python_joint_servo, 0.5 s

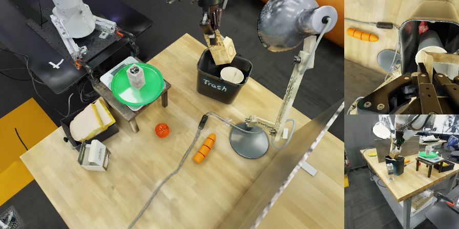R joints -11 12 30 -122 -42 148 32, 620 171 263, 41 -15 -90, -22 94 -25, 5. Camera 892 -335 805, -31 34 -89, 74 67 0
arm.servo_j([-0.190, 0.207, 0.518, -2.137, -0.726, 2.581, 0.559])
arm.gripper.move(0.005)

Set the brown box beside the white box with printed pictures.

arm.servo_j([-0.209, 0.081, 0.551, -2.129, -0.561, 2.475, 0.400])
arm.gripper.move(0.000)
